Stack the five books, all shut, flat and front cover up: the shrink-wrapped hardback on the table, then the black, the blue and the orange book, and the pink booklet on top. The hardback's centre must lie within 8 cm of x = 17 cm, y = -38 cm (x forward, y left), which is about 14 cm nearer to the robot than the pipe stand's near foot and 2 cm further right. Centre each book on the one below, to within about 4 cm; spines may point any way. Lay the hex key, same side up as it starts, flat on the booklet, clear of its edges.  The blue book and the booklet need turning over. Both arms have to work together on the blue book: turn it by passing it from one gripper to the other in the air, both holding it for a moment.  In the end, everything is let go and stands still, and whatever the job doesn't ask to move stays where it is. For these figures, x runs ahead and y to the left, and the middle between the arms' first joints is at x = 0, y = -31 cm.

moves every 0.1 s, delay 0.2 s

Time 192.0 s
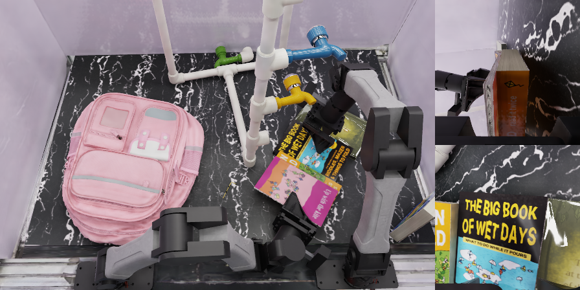C560 R573731385464593496547522586075 L547727342555521581482597487030

R515493508501501497500 L503505500497501495490
R516493509502502497500 L502505500497501496490
R516488510504502496500 L503505500497501495490
R515484510506501495500 L502505500497501496490
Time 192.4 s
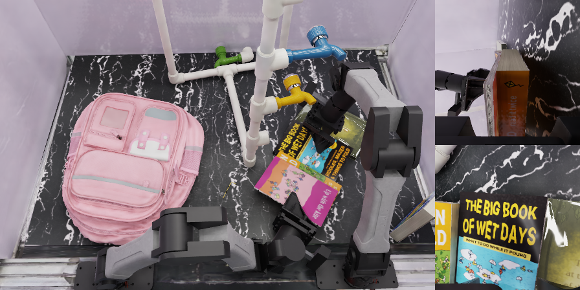C560 R573731385464593494547523585075 L547727342555521581482597487030

R515481510508501495500 L502505500497501496490
R516478510509501494500 L502505500497501496490
R516475511510501494500 L503505500497502496490
R516473511511501493500 L502505500498501496490
R514471511511501494500 L502504499498501496490
R513471511511501494500 L501504498499501497490
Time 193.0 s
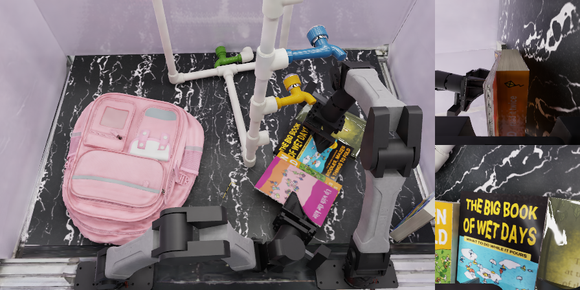C560 R573731385465594495547522585075 L547727343556521580483598486030

R512473511511501495500 L501503498
R512477512510501495500 L501502498
R512479512510501496500 L501501498
R511481512509501496500
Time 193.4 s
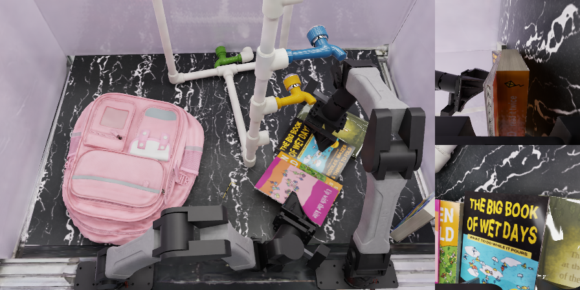C560 R574728385466594497548520586075 L547728343557521580485598485030

R511481512509501496500
R511481512509501496500
R511482512509501496500
R510487514509500497500
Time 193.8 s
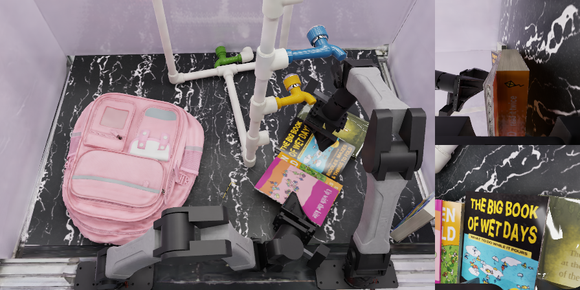C560 R574727384467594497548519585075 L547728343557521580486598485030

R509493516508500497500
R506499516507500498500
R504502515506499499500
R503503512505499500500
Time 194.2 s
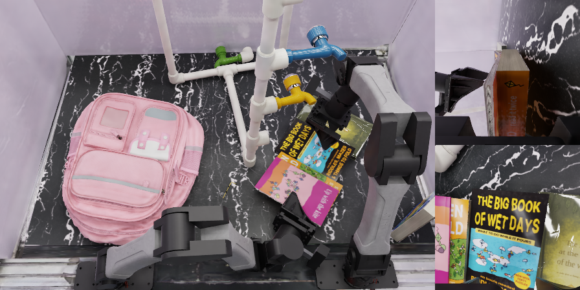C560 R575722384469595500549516586075 L547728343557521579486598485030

R502502509503500500500
R501502506
R500502503
R500503500
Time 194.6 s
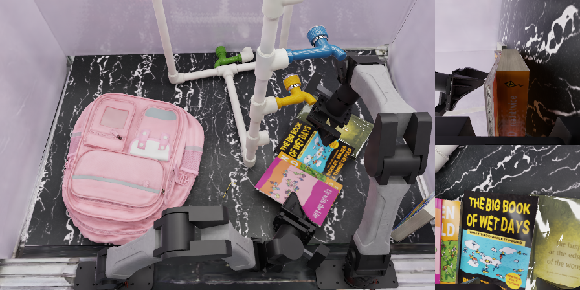C560 R576722387470595504549511586075 L547728343557521579486598485030

R500504498
R500504498
R500504498
R499504498
R499503498
R500503498
R499502498
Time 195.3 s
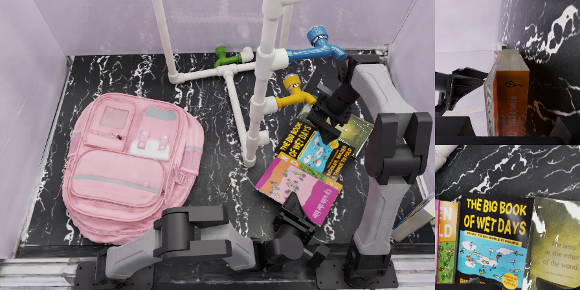C560 R576723387470595505549511587075 L547728343557521579486598485030

R499501498
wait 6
R505501504500510497500
R509502509500520493500
R516504519501532490495
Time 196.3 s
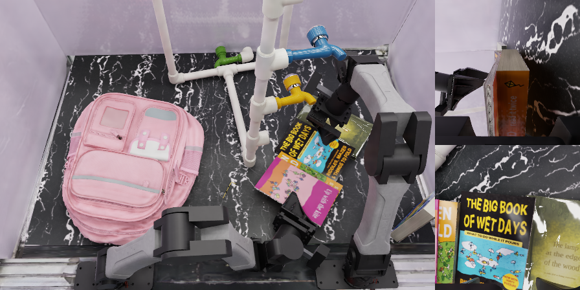C560 R576723387470595504550512586075 L547728343557520579486598485030

R522505528503541487495
R524504536506546487500
R524503538509548488500
R522501538510548489493
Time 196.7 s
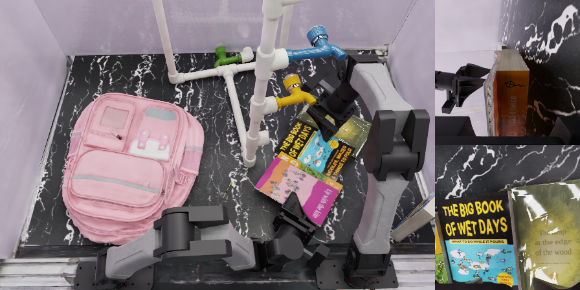C560 R580725391482598510575507565069 L547728343557520579486598485030

R522501538511548490493
R521501540513548492495
R521501541514548493500
R522500541516548494495
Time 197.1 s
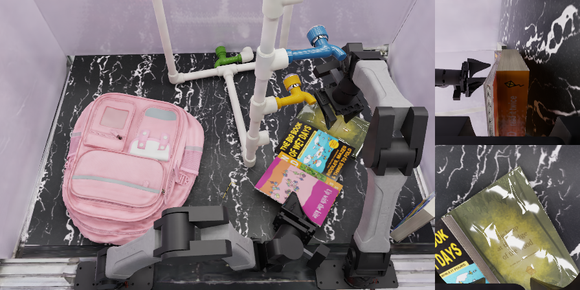C560 R586726400499598521596495527062 L547728343557520579486598485030

R522499543517548495500
R522497544519547496495
R523496545520547497500
R522496542520544499495
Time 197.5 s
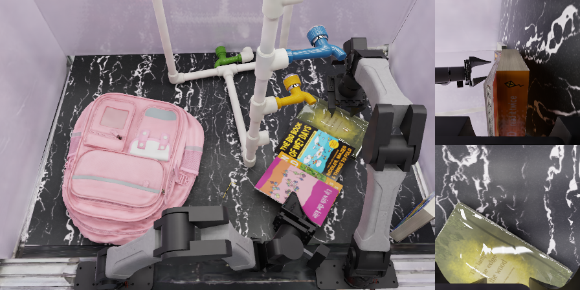C560 R591728409516594529598489482055 L547728343557520579486598485030

R522496539519541500500
R514505525510527502500
R507513513501514504500
R502517507497506504500
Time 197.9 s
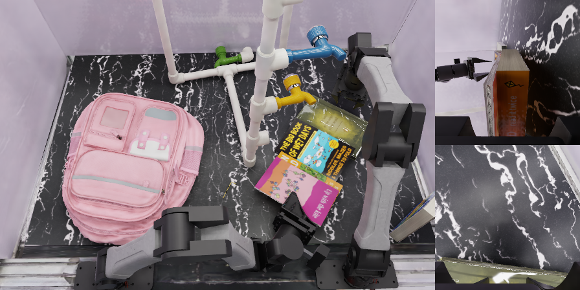C560 R596728418528590534584494446049 L547728343557520579486598485030

R501518504496503503500
R499515500497502503500
R499511499
R496506493497501503500
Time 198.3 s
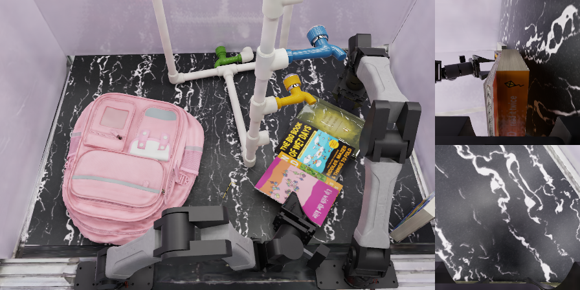C560 R597734420528592529581494442049 L547728343557520579486598485030

R492506487494501505500
R489507481492501506500
R487507478490501506500
R483507472488500507500
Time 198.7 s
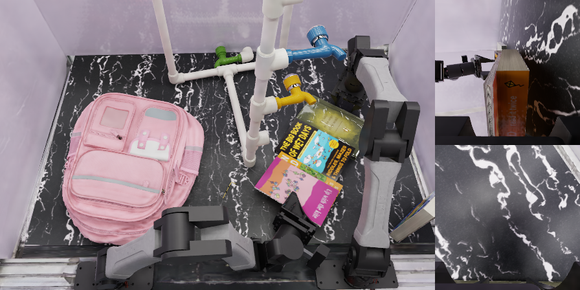C560 R596735419526593527581494442049 L547728343557520579486598485030

R478507463485500509500
R474507456482499510500
R469506448478499512500
R464505441474499516500 L500499500
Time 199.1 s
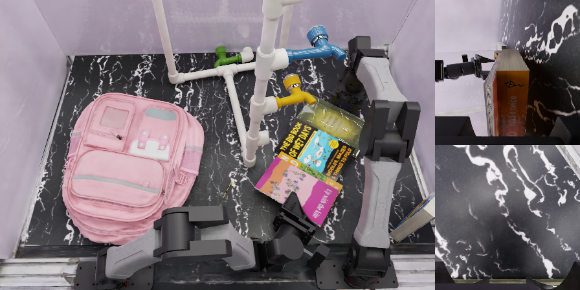C560 R596735419525593527580495440049 L547728343557520579486598485030

R461503437470499518500 L499497500
R460502438471499517500 L499494500
R461504443473499515500 L499491500
R462505446476499514500 L499488500
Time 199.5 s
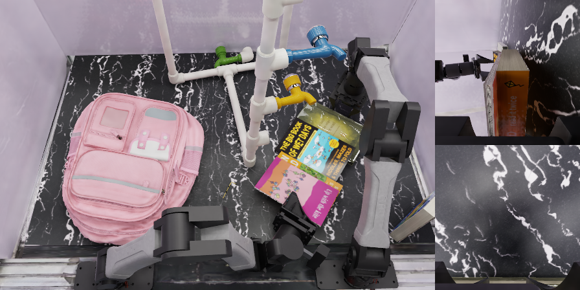C560 R592734412517597516581496441049 L547728343557520580486598485030

R468504460482500511500 L499486500
R473503465485500509500 L500486500
R472502464485500509500 L500486500
R471502462485500509500 L500487500500499497490
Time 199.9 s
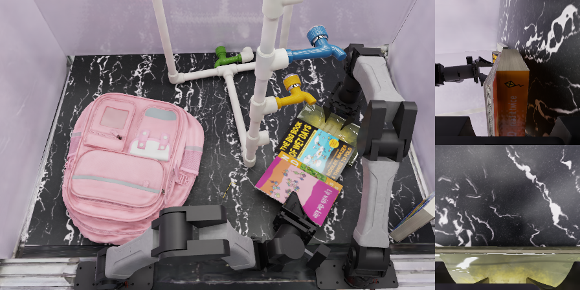C560 R585735402507600500581494442049 L547727343557522579483597485030

R469502459484499509500 L500487500500499496490
R474502465486498507500 L500488501500499496490
R480502471488498505500 L500488501500499496490
R491503487491499504500 L500488501500499496490
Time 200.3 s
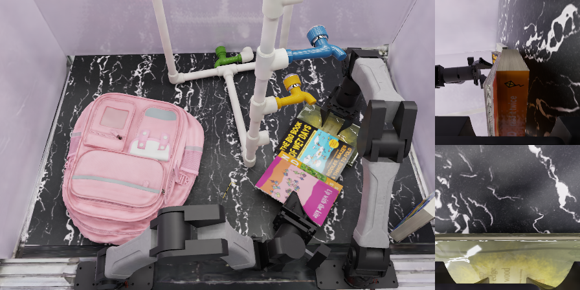C560 R581735397502600495581495442049 L547727343557523579482597485030

R497504498493499503500 L500488501500499496490
R500502505497499501500 L500489501500499496490
R503501509502499499500 L500490501500499495490
R502501508504500499500 L500490500500499495490
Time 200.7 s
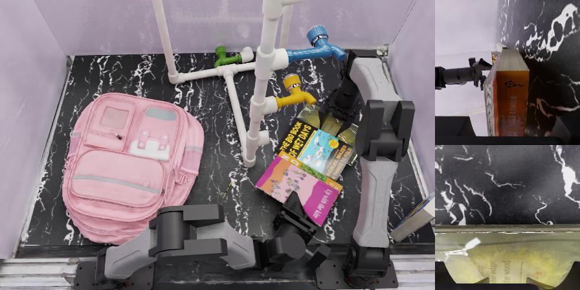C560 R580734396501599489581493442049 L547727343557524579481597485030

R502501508504500499500 L500491500500499495490
R501501508504499499500 L500491501500499495490
R500501508504499499500 L500491501500499495490
R500501508504499499500 L500492501500499495490
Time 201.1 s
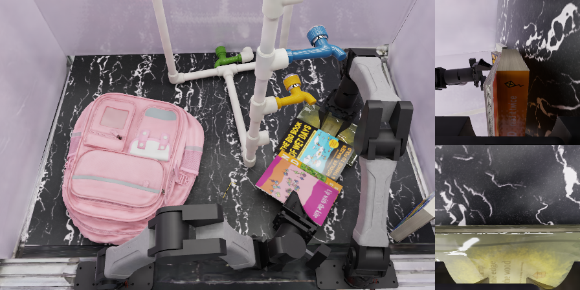C560 R580734396501599489581493442049 L547727343557524579480597485030

R501501508504499499500 L501492500500499495490
R501501508504500499500 L501492500500499495490
R501501508504500500500 L501492501500499495490
R501501508504500500500 L501492501500499495490
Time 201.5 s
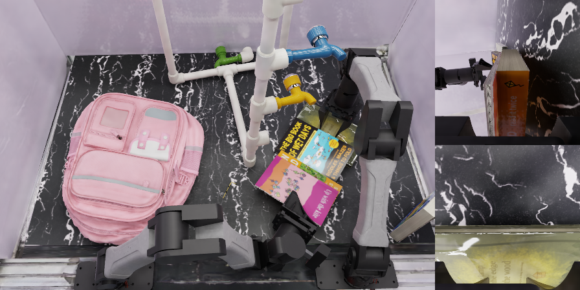C560 R580734396501599489582493443049 L547726343557524579480597485030

R501501508503500500500 L501493501500499495490
R500501507503500500500 L501495500500499496490
R500501507503500500500 L501497501500499497490
R500501507503501500500 L500498501
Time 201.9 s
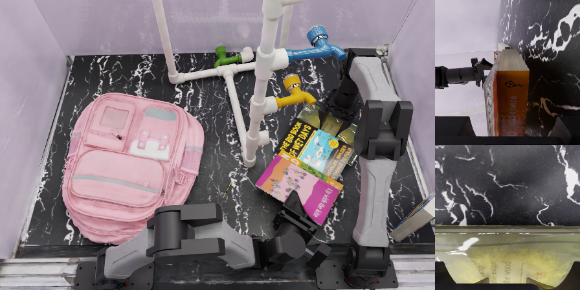C560 R580734396501599489582493443049 L547725343557522579483597485030

R500501507503501500500
R500501507503501500500
R500501507
R500501507
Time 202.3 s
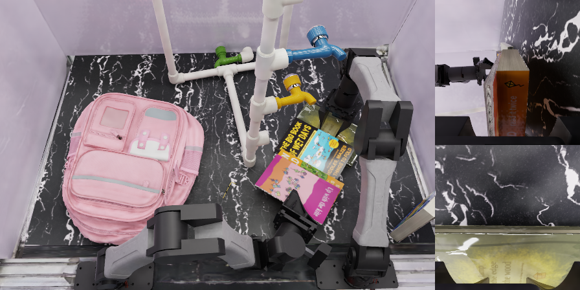C560 R580734396501599489582493443049 L547724343557521579485598485030

R500501506
R500501504
R500501502
hold
